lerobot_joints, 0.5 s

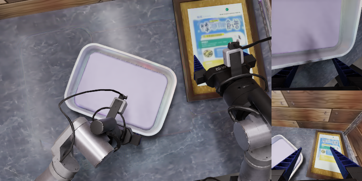R joints -12 -7 -7 -138 -13 86 -92, 448 -223 232, 83 11 -55, 12 -99 -1, 103. L joints -24 35 -34 -118 45 91 65, 274 79 52, 7 -30 -95, -49 -84 23, 103. Camera 292 32 1011, 11 -2 -99, -18 -98 0
{"right_j1.pos": -11.7, "right_j2.pos": -6.7, "right_j3.pos": -7.4, "right_j4.pos": -138.5, "right_j5.pos": -13.3, "right_j6.pos": 86.0, "right_j7.pos": -92.2, "right_grip.pos": 100, "left_j1.pos": -24.3, "left_j2.pos": 34.6, "left_j3.pos": -33.9, "left_j4.pos": -118.3, "left_j5.pos": 45.1, "left_j6.pos": 91.2, "left_j7.pos": 65.0, "left_grip.pos": 100}

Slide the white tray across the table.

{"right_j1.pos": -11.7, "right_j2.pos": -6.7, "right_j3.pos": -7.4, "right_j4.pos": -138.5, "right_j5.pos": -13.3, "right_j6.pos": 86.0, "right_j7.pos": -92.2, "right_grip.pos": 100, "left_j1.pos": -30.8, "left_j2.pos": 27.2, "left_j3.pos": -37.0, "left_j4.pos": -110.9, "left_j5.pos": 39.8, "left_j6.pos": 91.3, "left_j7.pos": 52.3, "left_grip.pos": 100}
